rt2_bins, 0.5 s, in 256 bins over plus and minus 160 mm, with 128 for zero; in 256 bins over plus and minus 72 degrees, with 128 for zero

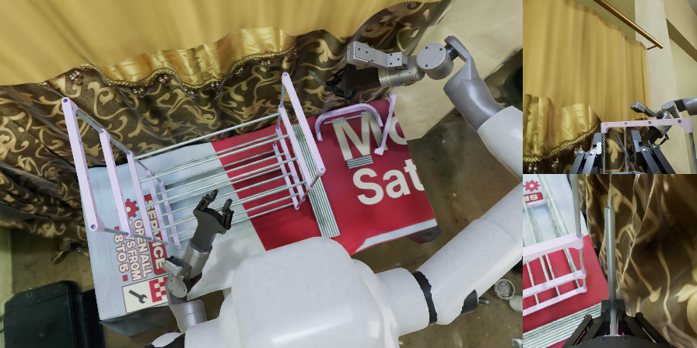R 507 -238 387, 30 73 -61, 95 -31 10, 6. L 272 96 462, 55 -55 63, -74 -67 7, 31. Camera 121 44 1231, 23 -6 -97, -25 -97 0

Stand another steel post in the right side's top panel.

0 127 179 221 162 123 128 255 128 128 128 128 128 128 147
